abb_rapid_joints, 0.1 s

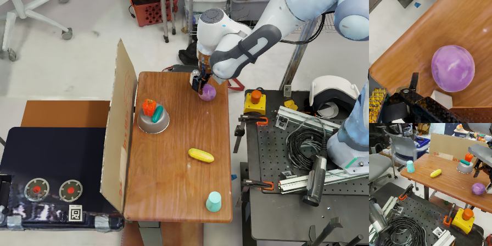R joints -18 16 -3 -130 1 146 17, 497 -191 73, -2 0 -100, 62 79 -1, 88. Camera 517 695 1250, 4 -52 -85, -100 -8 0
MoveAbsJ [-17.6,16.2,-3.3,-130.2,0.7,145.7,16.6], vmax, fine, tool0;
g_MoveTo 88.2;

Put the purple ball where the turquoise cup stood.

MoveAbsJ [-18.4,19.3,-2.7,-130.1,1.0,149.1,9.1], vmax, fine, tool0;
g_MoveTo 87.9;
